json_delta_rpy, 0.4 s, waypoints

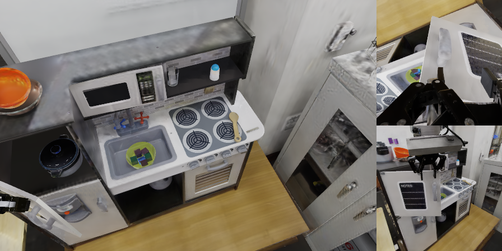R 547 261 342, 27 -14 -95, 44 90 -1, 52. Camera 224 -4 867, 57 -23 -79, -38 -92 -1

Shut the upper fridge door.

{"arm": {"position": {"x": 69.4, "y": -54.2, "z": -1.4}, "rotation": {"roll": -0.9, "pitch": -2.0, "yaw": 12.2}}}
